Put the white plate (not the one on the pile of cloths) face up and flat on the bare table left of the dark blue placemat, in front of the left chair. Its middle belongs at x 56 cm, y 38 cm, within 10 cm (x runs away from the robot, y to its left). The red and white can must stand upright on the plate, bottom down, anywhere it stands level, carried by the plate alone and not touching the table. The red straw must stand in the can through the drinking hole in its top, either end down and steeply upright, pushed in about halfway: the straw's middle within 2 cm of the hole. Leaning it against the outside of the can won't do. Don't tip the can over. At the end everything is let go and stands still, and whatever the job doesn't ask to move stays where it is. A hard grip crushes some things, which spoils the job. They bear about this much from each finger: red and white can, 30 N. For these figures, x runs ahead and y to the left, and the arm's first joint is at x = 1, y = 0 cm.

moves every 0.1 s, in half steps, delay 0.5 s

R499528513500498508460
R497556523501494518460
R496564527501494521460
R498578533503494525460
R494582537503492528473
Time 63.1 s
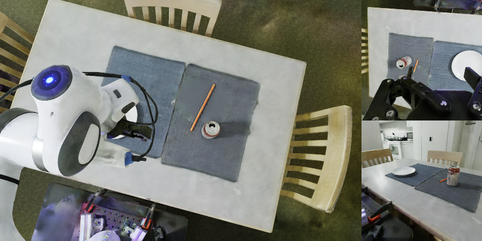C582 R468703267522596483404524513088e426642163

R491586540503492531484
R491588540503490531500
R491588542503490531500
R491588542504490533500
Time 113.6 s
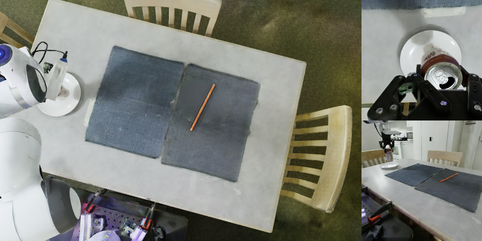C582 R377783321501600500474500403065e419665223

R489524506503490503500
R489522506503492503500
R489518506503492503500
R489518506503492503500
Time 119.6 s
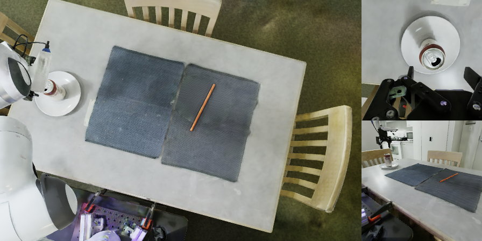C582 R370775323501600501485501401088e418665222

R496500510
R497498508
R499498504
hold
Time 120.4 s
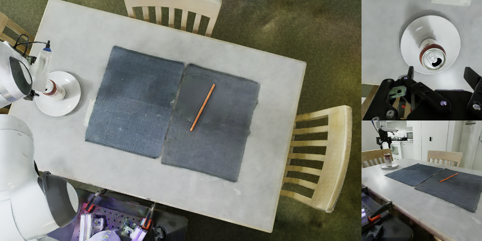C582 R370776324500600500485500401088e418665223

R559506489503486494460
R565508489503486494460
R584510482504484490460
R593506475509482489474
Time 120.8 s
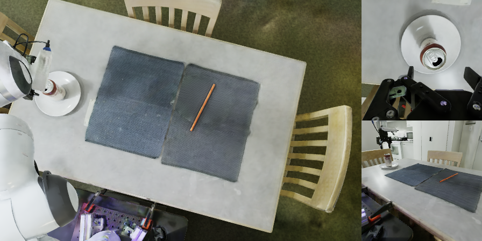C582 R370776324500600500485500401088e418666223

R603504471510478487485
R586496471510484487500
R591494467511482486500
R595494468513480485500
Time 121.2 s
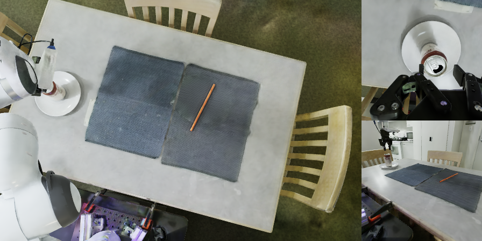C582 R375778324500600499491499400051e420665223

R606496465513478485500
R589494468511482486500
R594494467510482485500
R596494467510480485500
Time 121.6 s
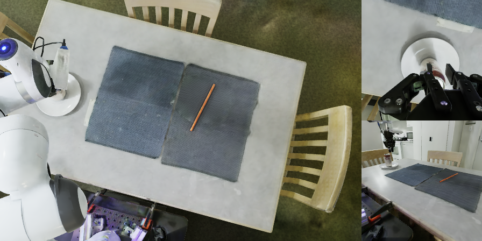C582 R387780323502600500500500400030e424663222

R605496464511478483500
R586494468510482487500
R589494465510482487500
R594494464511480486500
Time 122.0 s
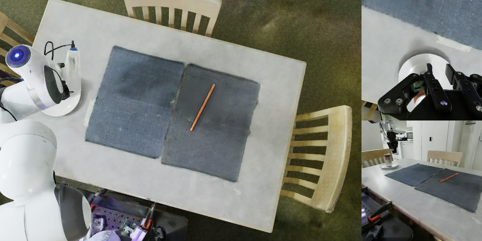C582 R399782321506600503509502400030e427661219

R605496464513476485500
R584494465510482487500
R587494462510482487500
R588494464509480486500
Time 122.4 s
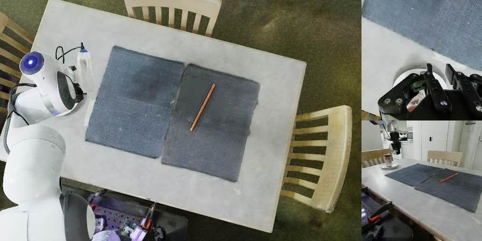C582 R410783319509599506518504402030e430659216

R598494462510476485500
R579492464510482487500
R582494464510482487500
R584494462510480487500
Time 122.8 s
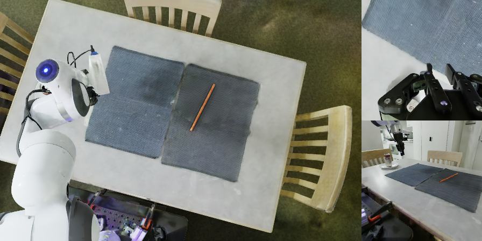C582 R423785318512599509527506404030e432657214

R594496461509476486500
R574494464509482489500
R577494461509480489500
R578496462509478489500
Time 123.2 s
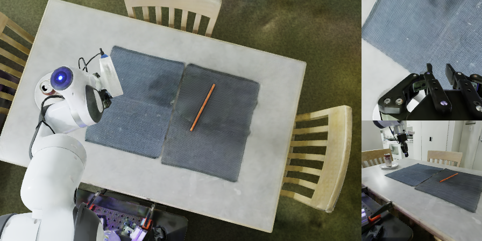C582 R434787316515598513536507407030e435656212

R588496458510476487500
R570494462509482489500
R571496461509482489500
R571498461509478489500
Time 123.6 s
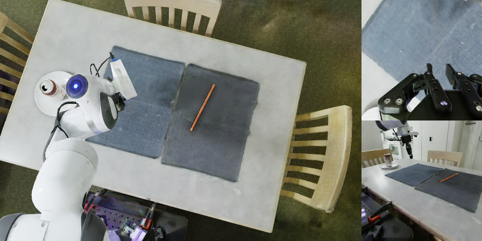C582 R446789314517597516544507411030e438656211

R579500461509476489500
R562500464506480492500
R564504465506480492500
R565508469506478492500
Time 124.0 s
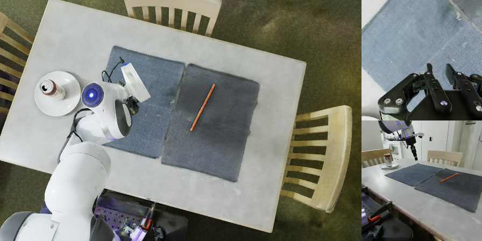C582 R459790312520596521552507415030e442656210

R574514469509476492500
R557514472507480493500
R558520471507480493500
R560520472506478494500
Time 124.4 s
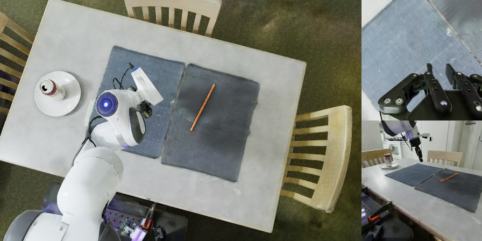C582 R470791310522594524560506420030e445656209

R568522472507476493500
R552516476506480494500
R558516479506480494500
R561518485507478493500
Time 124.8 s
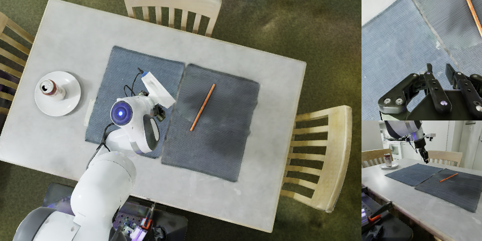C582 R481793308524593528566505425030e448657209

R572518488509474492500
R557516489509480494500
R559518489507478496500
R558518490506478494500
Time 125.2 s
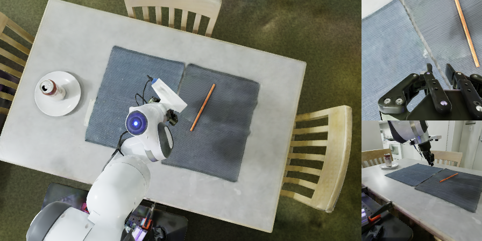C582 R493796304524592532573504432030e454659210

R558516490507476493500
R551514492507478496500
R541514493507480496500
R531510495506484497500
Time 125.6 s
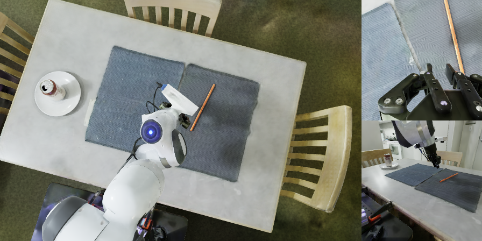C582 R504799302525590536579502439030e459662210

R520508497506486497500
R510504501506486500500
R504502501506488500500
R503502500506488500500e518508493
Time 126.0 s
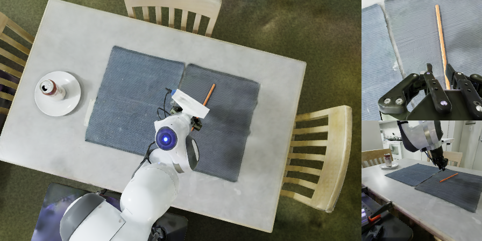C582 R515801300525589539584500446030e465666210

R504502496504488499500
R500502497504488499500
R499502499506490500500
R493500499506490500500
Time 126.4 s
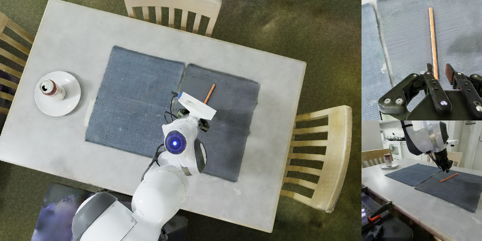C582 R520802300524588541586499449030e469668210

R490498499504492501500
R487498499504492501500
R484496498504494501500
R484498498504494501500
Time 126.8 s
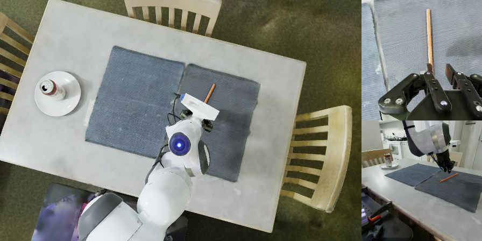C582 R523803299525588542587499451030e471669209

R483498497504494501500
R487498496
R492500494
R494500491
